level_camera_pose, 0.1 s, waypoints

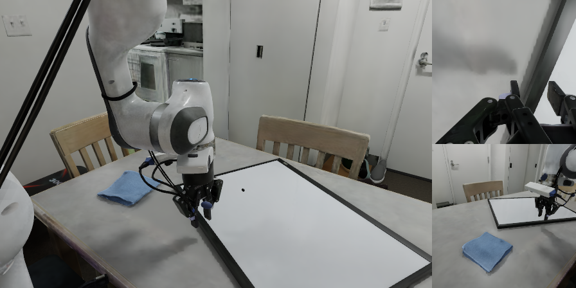R -38 477 595, 4 100 -3, 74 0 67, 38. Camera 537, 0 41 91, 100 0 0
R491619399504600497574500567038

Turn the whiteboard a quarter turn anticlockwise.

R495618396504600501582496557038
